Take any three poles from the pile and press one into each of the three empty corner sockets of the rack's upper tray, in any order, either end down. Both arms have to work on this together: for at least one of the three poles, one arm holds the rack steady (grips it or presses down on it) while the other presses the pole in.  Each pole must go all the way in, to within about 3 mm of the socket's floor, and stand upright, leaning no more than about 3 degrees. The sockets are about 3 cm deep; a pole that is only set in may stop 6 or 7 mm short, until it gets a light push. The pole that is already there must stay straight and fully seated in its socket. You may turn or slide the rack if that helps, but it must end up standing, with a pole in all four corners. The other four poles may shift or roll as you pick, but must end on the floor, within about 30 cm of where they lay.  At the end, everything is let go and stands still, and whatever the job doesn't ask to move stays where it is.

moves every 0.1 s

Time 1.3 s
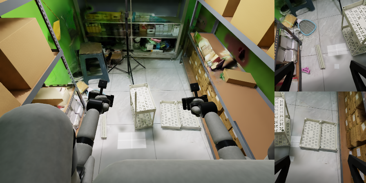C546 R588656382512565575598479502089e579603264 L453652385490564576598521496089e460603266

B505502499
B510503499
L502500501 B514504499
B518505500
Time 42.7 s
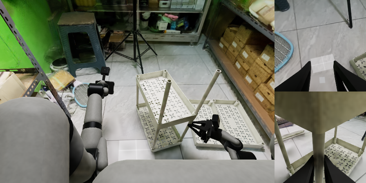C546 R567651340412508546547500588014e596602243 L461643397514563576599498484036e467602276

L484519486493495501500
L487519484493496501500
L485523480491495501500
L481528475489493501500
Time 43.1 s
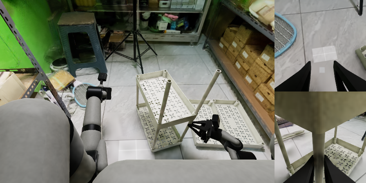C546 R567651340412508546547500588014e596602243 L455652390507573568600498492036e467603275

L486520483492495501500
R500501499 L489519482492496501500
R500501498500499500490 L488521477490495500500
R500501498 L485525472489494500500
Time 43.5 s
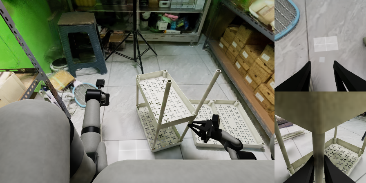C546 R567651340412508546546500589014e596602243 L451660382503581559600498498036e467604274

R500500498 L488518480492495501500
R500501496500498500490 L491518479492496500500
R499501494 L492520475490496500500
R499501493500497500490 L490524470488495500500
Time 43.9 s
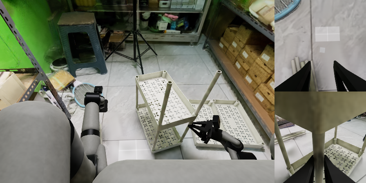C546 R567651338411508545545500589014e596601243 L449668373500588548600498504036e468604272

R499501495 L492519478491496500500
R499501494 L493516478492496499500
R499501492500497500490 L495517473490496499500
R498501490500496500490 L494521467488495499500
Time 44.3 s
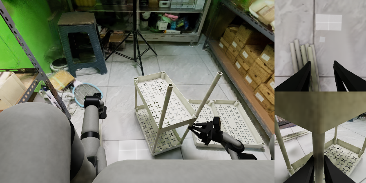C546 R566651336410507542542500591014e596601242 L447675363499593536600498509036e468605271

R499501493 L495515477492497499500
R499501494 L496514477492497499500
R498501492500497499490 L498516471489496499500
R498502491500496499490 L497519466487496499500
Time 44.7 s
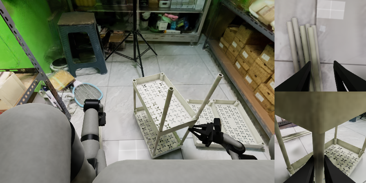C546 R566651334409507540540500592014e597601241 L447681352499597523599498513036e468606270

R499501493500497500490 L497513476492497499500
R499501494500498500490 L500511476492498499500
R499501493500497500490 L500513470489497498500
R499501492500497499490 L500515465487497498500
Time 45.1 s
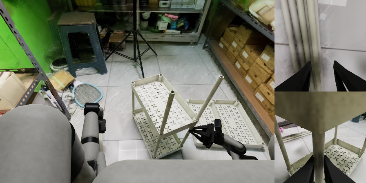C546 R565651331408507537538500593014e597601240 L448686341501600509599498517036e468606269

R499501495 L499511477492498499500
R499501496 L500510477492498499500
R500501497500498499490 L502511472489498498500
R500501497 L503512469488498498500
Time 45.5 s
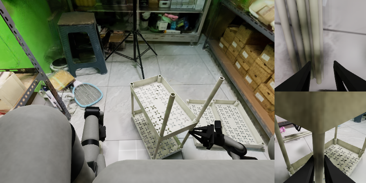C546 R565651330407507536536500593014e598600239 L449690332502600497598498519036e468606268

R500502497 L501508479492499499500
R500502498 L501507486494499499500
R500502498 L501509487493499499500
R500502498 L501509489494499498500
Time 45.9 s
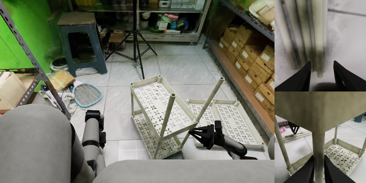C546 R565651330407507536536500593014e598600239 L449695323504599484598499520036e467606269

R500502498 L501505494496499499500e494496507
R500502499 L500504496497500499500
R500502499 L498504496497500500500
R500502499 L499504497497499499500
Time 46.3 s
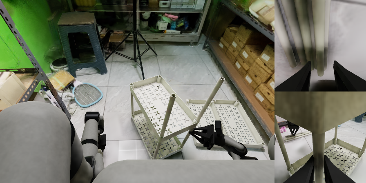C546 R565651330407507536536500593014e598600239 L450697320505598478598500520036e466604271

L501503498
L500503498498500499500
L499503498
hold
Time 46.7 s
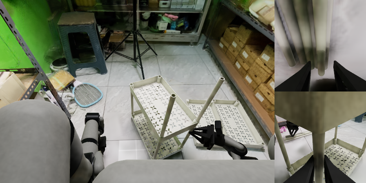C546 R565651330407507535536500593014e598600239 L450699317505597475598500520036e465603273

L500500503
L500499504
L500499504
L500500503
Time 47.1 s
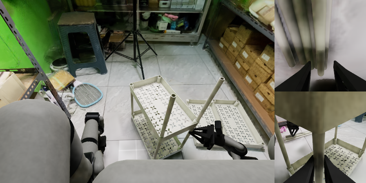C546 R565651330407507535535500593014e598600239 L450698318506597476598499520036e465603273

hold
hold
hold
hold
L500505496
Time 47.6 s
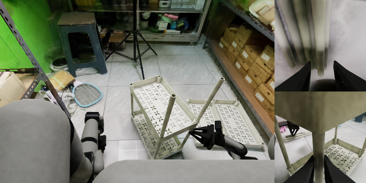C546 R565651330407507535535500594014e598600239 L450698319506597476598499520036e465603274

L500508493
L500509492
L500509491498500500500
L500508494
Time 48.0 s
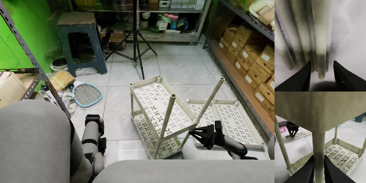C546 R565651330407507535535500594014e598600239 L450701316505597475598500520036e465603273

L500508498
L499507503
L501507503
L501504501
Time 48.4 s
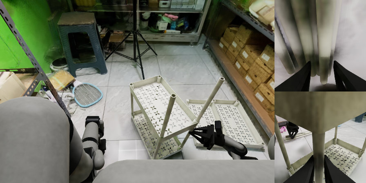C546 R565651330407507535535500594014e598600239 L449703316505597475598500520036e465602276

L501503502
L501502500
L501502500
L501502499
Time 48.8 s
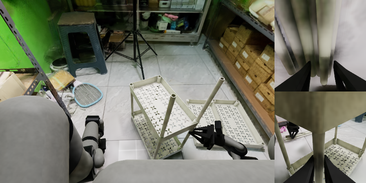C546 R565651330407507535535500594014e598600239 L449703317505597475598500520036e465601277

L501502499
L501503498
L501502498
L501502500
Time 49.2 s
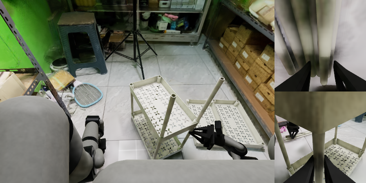C546 R565651330407507535535500594014e598600239 L449703317505597475598500520036e465601277

L501502499500500500465
L501502500500499500465
L501502499500500500479
L501502497500500500488
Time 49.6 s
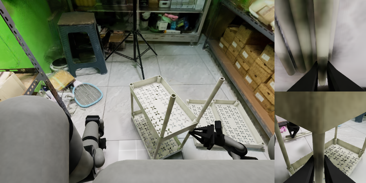C546 R565651330407507535535500594014e598600239 L449703317505597476598500521013e465601277

L500502497500500500488
L501503496499500500488
L500502498
L500502498
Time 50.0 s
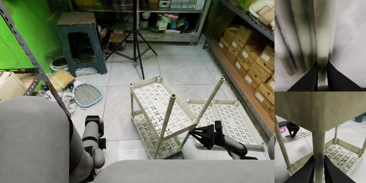C546 R565651330407507535535500594014e598600239 L449703317505597476598500521013e465601277

L500502498
L500502498
L501502498
L500502498
L501502498
L501502498
L499496504505500501490
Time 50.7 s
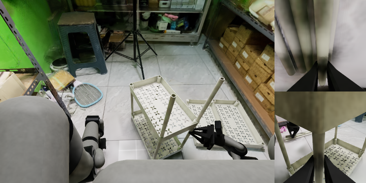C546 R565651330407507535535500594014e598600239 L449703317505597476598500521013e465601277

L498490510512500502490
L496482521515500503490
L489477528516500504490
L489469540518500504490
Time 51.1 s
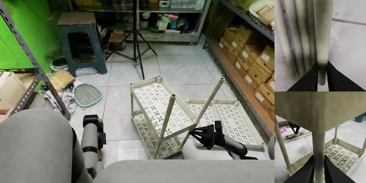C546 R565651330407507535535500594014e598600239 L448695328502600499598498520014e467608264

L488464547519500504490
L491463546517501504490
L492462543516501504490
L497459543516502503490
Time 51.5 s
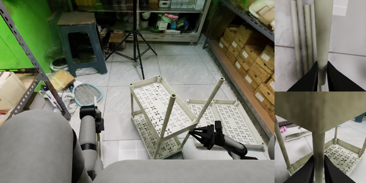C546 R565651330407507535535500594014e598600239 L445682344498598521598498519014e467608263

L500457544516503503490
L504457542516504503490
L508455544516505503490
L511454542516505502490
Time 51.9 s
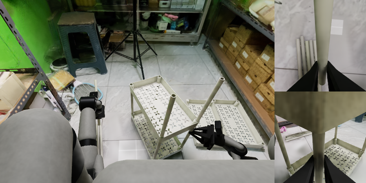C546 R565651330407507535535500594014e598600239 L446666360495591542599499514014e467608264

L513453541516505502490
L519454540515506501490
L521455539515506501490
L525454537515507501490
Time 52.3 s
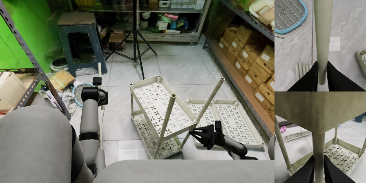C546 R565651330407507535535500594014e598600239 L451649376497580560600500506014e467607267

L528454536515508500490e497495511
L532455534515508500490e498495511
L531455531515507500490
L535457528514508500490
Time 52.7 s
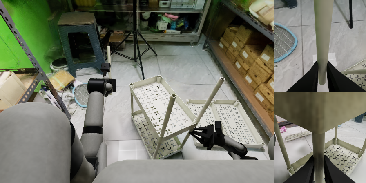C546 R565651330407507535535500594014e598600239 L464632389504566575600499495014e468605271

L538459526513509499490
L544459524513510498490
L544461521513509498490
L542469514510509498490
